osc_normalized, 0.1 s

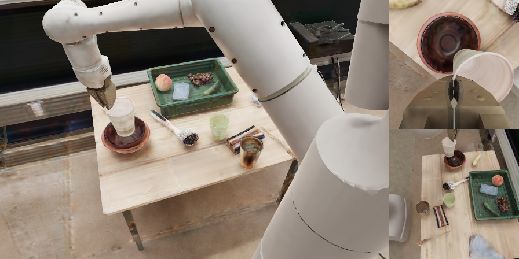R 564 310 208, -10 -11 -99, -68 -72 15, 8. Camera -108 255 754, 65 -22 -72, -31 -95 0

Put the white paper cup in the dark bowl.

[0.057, -0.001, -0.028, 0.002, 0.006, 0.000, 0.93]
